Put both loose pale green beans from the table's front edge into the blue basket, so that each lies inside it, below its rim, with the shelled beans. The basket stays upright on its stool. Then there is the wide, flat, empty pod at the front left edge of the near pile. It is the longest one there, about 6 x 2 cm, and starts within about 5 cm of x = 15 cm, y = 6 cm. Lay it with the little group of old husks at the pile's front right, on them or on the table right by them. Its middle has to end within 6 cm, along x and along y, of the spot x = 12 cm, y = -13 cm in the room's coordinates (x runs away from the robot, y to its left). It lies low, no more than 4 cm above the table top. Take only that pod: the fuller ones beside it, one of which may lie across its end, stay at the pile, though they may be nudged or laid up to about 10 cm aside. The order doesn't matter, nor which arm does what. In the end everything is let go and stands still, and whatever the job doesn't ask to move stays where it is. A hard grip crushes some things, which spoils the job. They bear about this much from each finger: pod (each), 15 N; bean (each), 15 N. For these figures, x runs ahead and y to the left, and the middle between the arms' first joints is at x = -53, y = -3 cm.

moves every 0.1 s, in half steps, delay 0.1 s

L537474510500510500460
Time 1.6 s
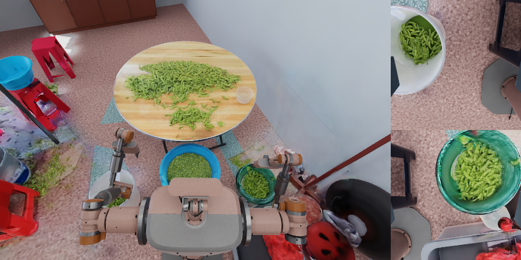C555 R612792387502595530600500496078e624793327 L403804408500600502600500498078e396783349

R502504495 L574452521504520498460
R502504495 L588442528506524498470
R501502497 L590440527504522498486
L590440527504522498495
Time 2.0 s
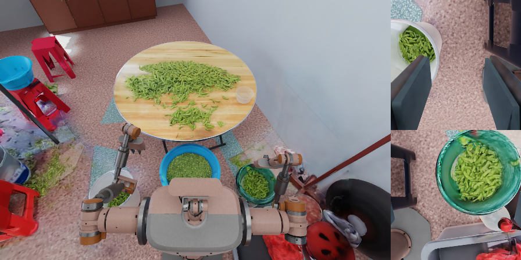C555 R612792387502595530600500496078e624793327 L419793413500600504599500483032e403777357

R500502496 L590440527503524497500
L590440527503524497500e528448551
L590440527504524498500e523442549
L587440526504524498500
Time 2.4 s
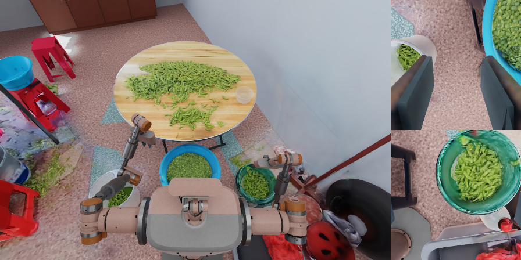C555 R612792387502595530600500496078e624793327 L437780418502600505594500466031e412767367

L590440527504524498500
L592440526504524498500
L591440525503522497500e522426543
L591440525503522497500e513418542
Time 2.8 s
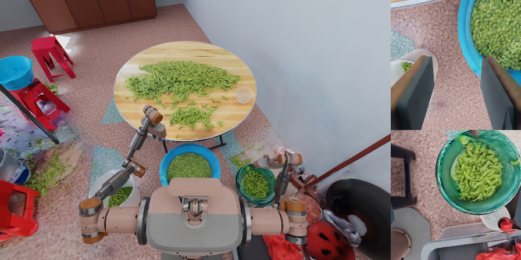C555 R612792387502595530600500496078e624793327 L456768423504600506587499451031e420753375

L585438527504524498500
L587438526504524498500
L591438525504524498500
L591440525501522497500e533402523
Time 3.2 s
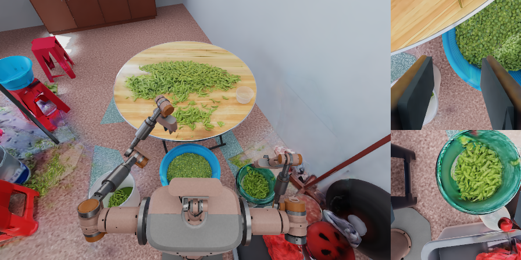C555 R612792387502595530600500496078e624793327 L472755429505600507577501436031e425736382

L591440525501522497500e530394520
L550464516502512499500
L519488503
L506502500
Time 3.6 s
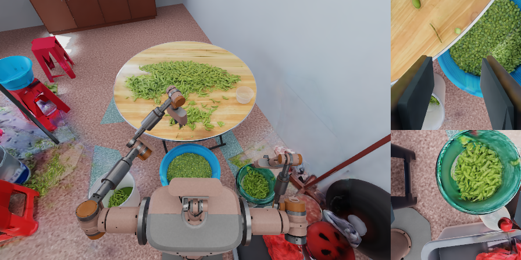C555 R612792387502595530600500496078e624793327 L484747433506600507571501430031e430722384

L506502500
L504502500
L504500498
hold
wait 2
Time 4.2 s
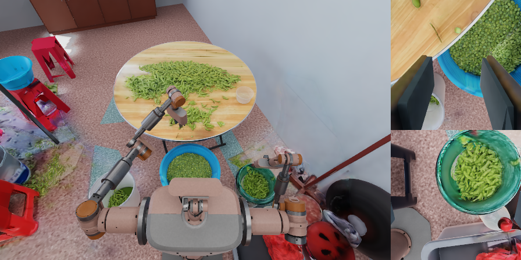C555 R612792387502595530600500496078e624793327 L484747432506600507571500430031e430724384

L503512503500496500500e499508498
L506542508500482500500e498526496
L507582512500466500500e498550490
L507614512498456501500e496568486
L508632508498450501500e496574480
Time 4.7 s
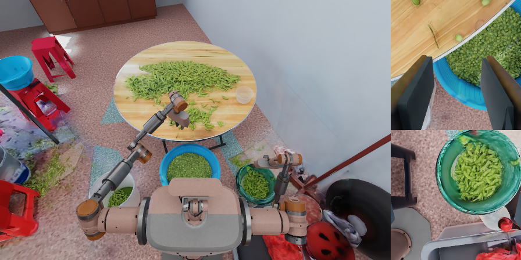C555 R612792387502595530600500496078e624793327 L486762435505599509586500448031e430732382

L508634503498452501500e497576477
L506624498501458502500e498570475
L504600494501466502500e498556479
L503564492500482500500e498534486
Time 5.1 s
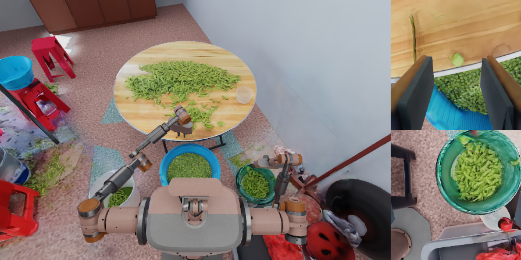C555 R612792387502595530600500496078e624793327 L487787435501599510598501480030e430744379

L500526496500494500500e500514494
L500504500
hold
hold
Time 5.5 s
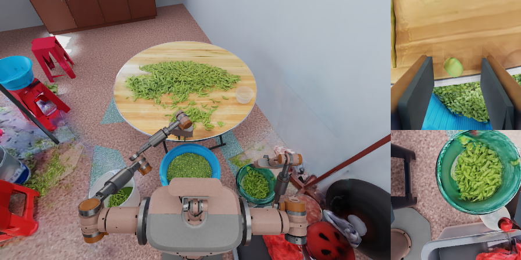C555 R612792387502595530600500496078e624793327 L487790435501599510598501482030e429747377

hold
L500502500
L500504500
L497506499e479484511
L497506499e474480515
L494504502
hold
L500504500
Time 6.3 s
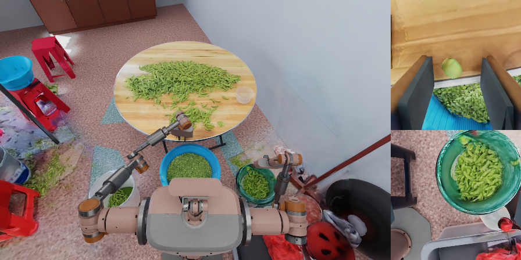C555 R612792387502595530600500496078e624793327 L487791434501599510598500482030e426745379

L498506501e488488507
L500500500
L500500500
hold
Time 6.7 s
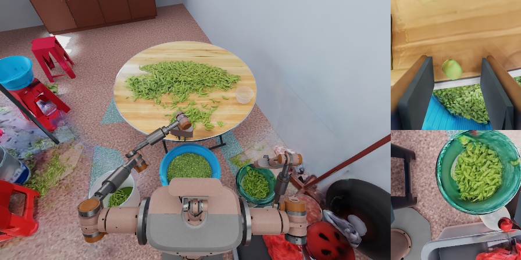C555 R612792387502595530600500496078e624793327 L487791435501599510598501482030e425744380

hold
hold
L500502500500500500480
L500500500500500500480
L498500501500500500493
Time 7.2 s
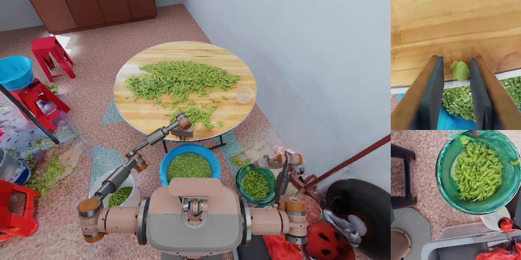C555 R612792387502595530600500496078e624793327 L488791435502599511598500482013e425744380

hold
hold
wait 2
L501470471503514501500
L504438444507528501500
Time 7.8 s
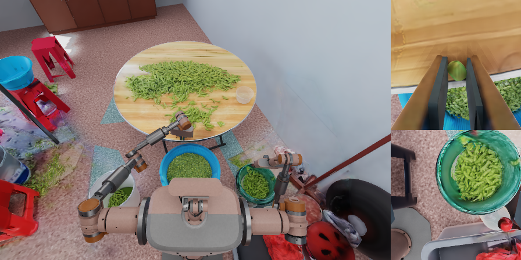C555 R612792387502595530600500496078e624793327 L486790433501599511598501479011e424744380

L507432425509534501500
L508438416511534500500
L506442413511534500500
L508440412509534501500
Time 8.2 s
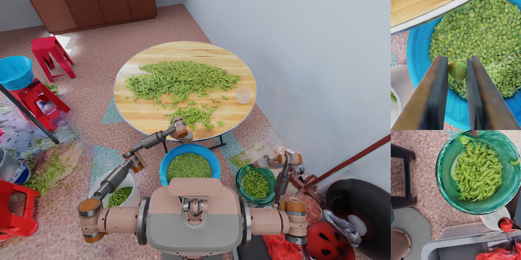C555 R612792387502595530600500496078e624793327 L488776416504598517589504455011e420745380

L507464449504518500500
L503490488
hold
hold
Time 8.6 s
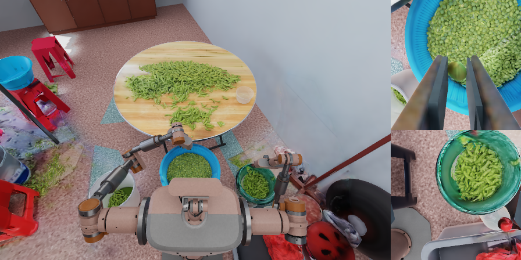C555 R612792387502595530600500496078e624793327 L489772409505598519585506448011e419748379

L503518503501502497500e496512495
L509570511500504496500e489546479
L513636514498504496500e484586457
L512692508501508497500e478616433
L507730491504514500500e473630410
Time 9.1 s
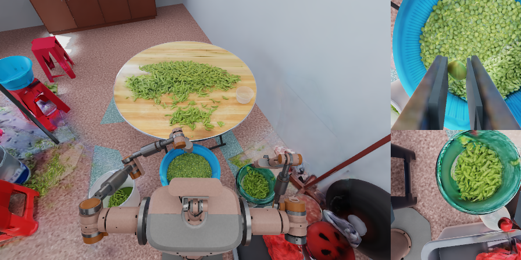C555 R612792387502595530600500496078e624793327 L492796413509597520583504444011e417761370

L500746463506520504500e471630391
L495736437507526506500e472618382
L494704420507528506500e473596385
L496656419504526505500e478570403
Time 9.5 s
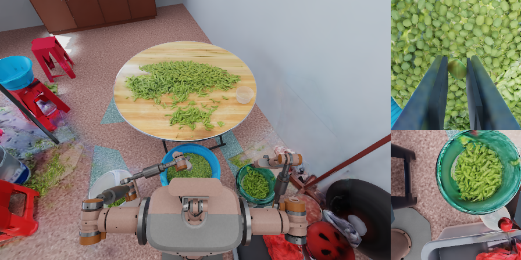C555 R612792387502595530600500496078e624793327 L491844403510596525570511430011e412783351

L497594441502516504500e487540438
L498538475e494516474
L500508496
hold
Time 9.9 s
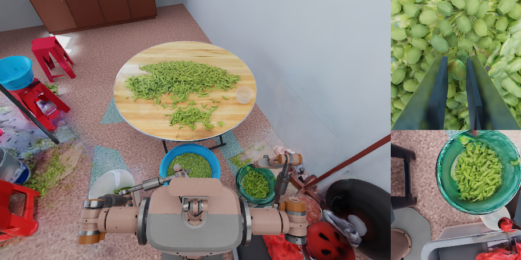C555 R612792387502595530600500496078e624793327 L491856395510596524565512425011e409790341

hold
hold
L500500500500500500517
L500500500500500500517
L500500500500500500505
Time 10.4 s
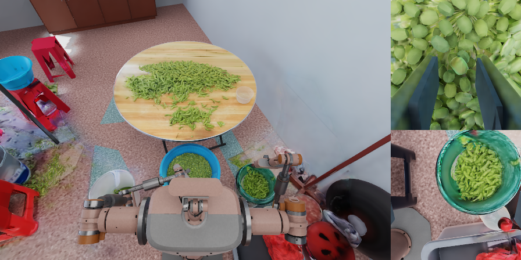C555 R612792387502595530600500496078e624793327 L491856395510596524565512425028e409790341

hold
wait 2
L500454500
L500410500497498499500
L503392503495498498500e532500499
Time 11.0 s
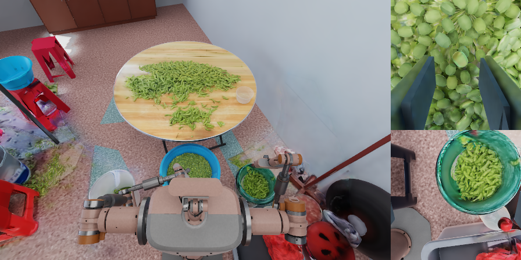C555 R612792387502595530600500496078e624793327 L491847395510597524565512425028e411790342

L503390501e544500497
L504392498495496498500
L503392501
L505390511497498499500
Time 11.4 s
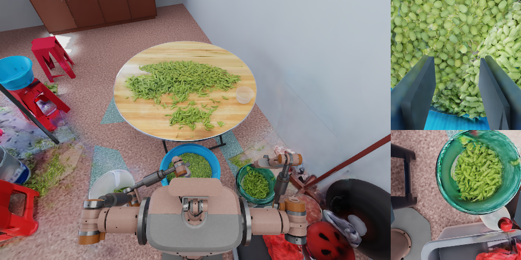C555 R612792387502595530600500496078e624793327 L491825395510597520566509425028e418787346

L507392517495496498500
L512398534495496498500
L515404550496498500500
L517418567
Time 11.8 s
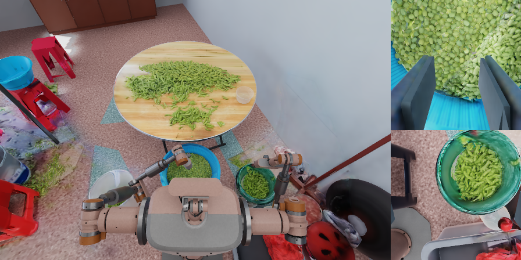C555 R612792387502595530600500496078e624793327 L493804401510598516567506426028e426776357

L522426578496498500500e512410580
L522434584496496500500e503398584
L518434590498496501500
L518436588496496500500
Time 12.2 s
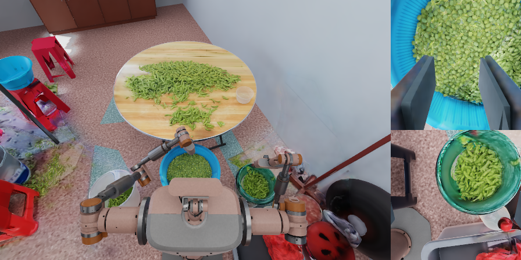C555 R612792387502595530600500496078e624793327 L497790418509599513569504428028e430758371

L521438587e515386557
L521438587496496500500e514372553
L518436588
L507460553
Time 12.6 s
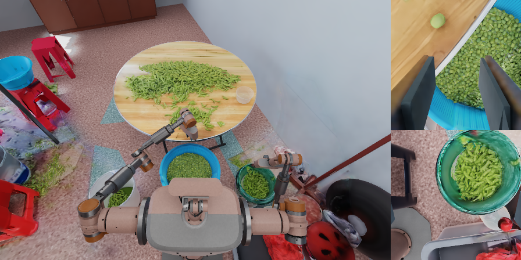C555 R612792387502595530600500496078e624793327 L502778436510599510570500429028e434738380

L500486515e502464510
Le500486504
hold
hold
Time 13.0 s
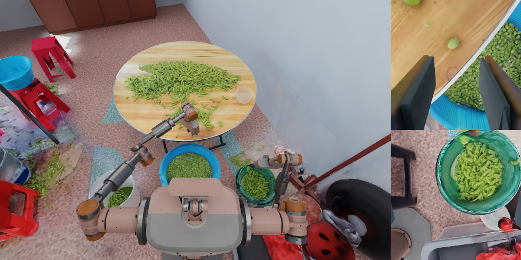C555 R612792387502595530600500496078e624793327 L502776438510599510570501429028e434730382

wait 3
L504508500498506501500e503490501
L510528502498524501500e498482505
L511548506499538503500e491474508
L505560511499540503500e489470509
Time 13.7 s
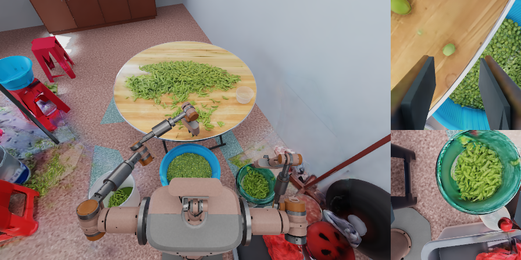C555 R612792387502595530600500496078e624793327 L504781438511599508557500418028e433727383

L496554517500534500500e487472510
L491536515500520500500e490480507
L492514508e497492503
L496502502
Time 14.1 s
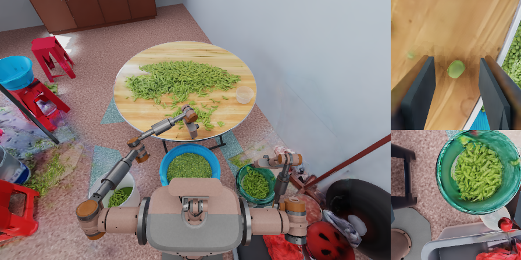C555 R612792387502595530600500496078e624793327 L503789441512599505542500409028e432724384

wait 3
L500502500
L500504500
L500506500
L500506500e515532489
Le521538487
L505506496
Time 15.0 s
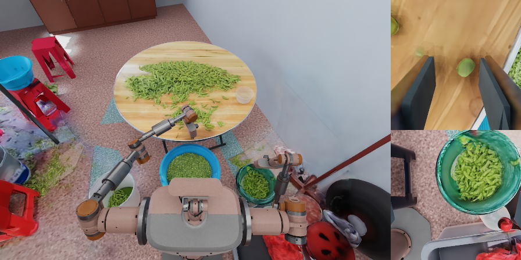C555 R612792387502595530600500496078e624793327 L503790441512599506542501409028e433726383

L504506498
L500506500
L500504500e512516493
Le512518493
